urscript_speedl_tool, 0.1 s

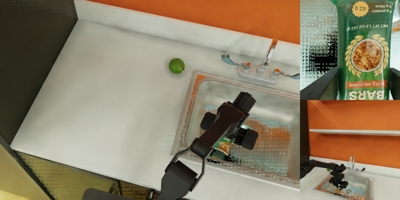R 279 1132 537, 18 96 21, 88 -6 -47, 38. Camera 1200, 0 86 52, 100 0 0

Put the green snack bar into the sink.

speedl(in_tool([-0.028, -0.003, 0.101, 0.02, -0.01, -0.02]), a=5)
rq_move(158)
